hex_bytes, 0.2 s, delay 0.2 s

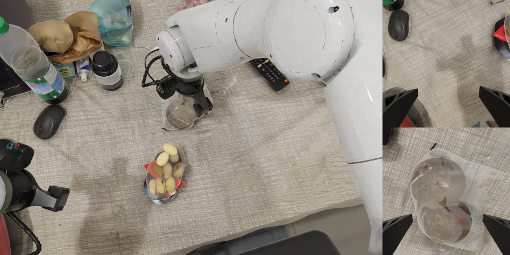R 0 805 377, 0 100 0, -53 0 85, 88. L -288 674 121, 8 97 23, 95 0 -30, 89. Camera 879, 0 94 34, 100 0 0

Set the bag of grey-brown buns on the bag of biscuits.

7FC804839800800800039800800800800800800013
